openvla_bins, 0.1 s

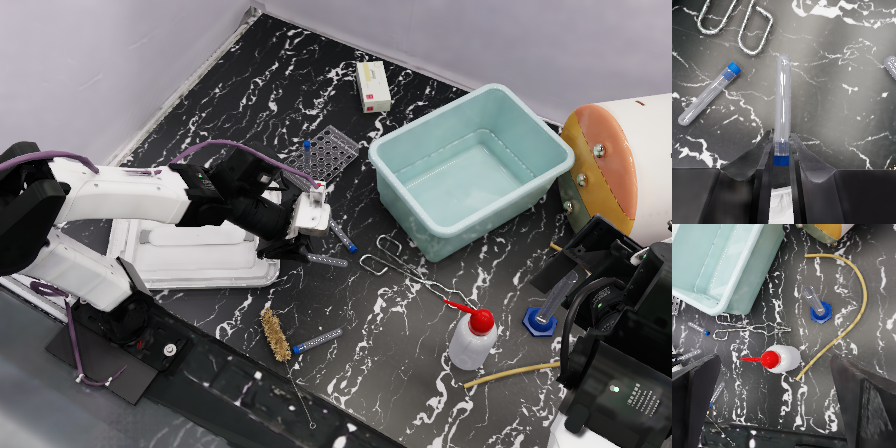R 286 66 721, 28 -40 87, 81 58 0, 89. L -47 47 1046, 77 43 47, -19 86 -47, 11. Camera 975, 0 -53 -85

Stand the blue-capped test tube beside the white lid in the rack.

128 128 128 128 128 128 253 127 122 130 135 123 139 0
